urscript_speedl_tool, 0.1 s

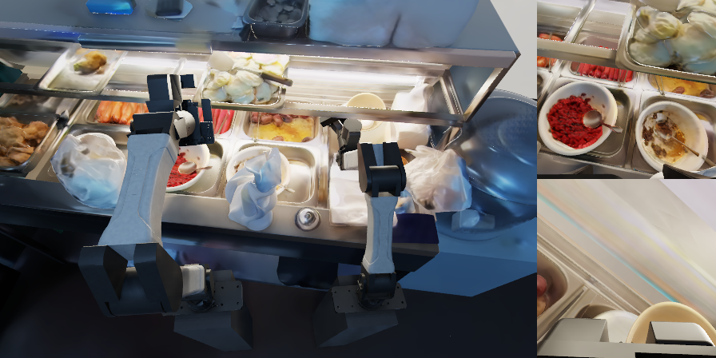R 280 799 805, 3 3 100, 80 -60 -1, 7. L -198 556 492, -2 67 74, 100 -3 5, 74. Camera 842, -2 83 55, 100 2 0

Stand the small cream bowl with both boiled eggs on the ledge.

speedl(in_tool([0.000, 0.000, 0.000, -0.03, -0.02, 0.00]), a=5) # right
rq_move(255) # right
speedl(in_tool([0.000, 0.000, 0.000, 0.00, 0.00, 0.00]), a=5) # left
rq_move(0) # left
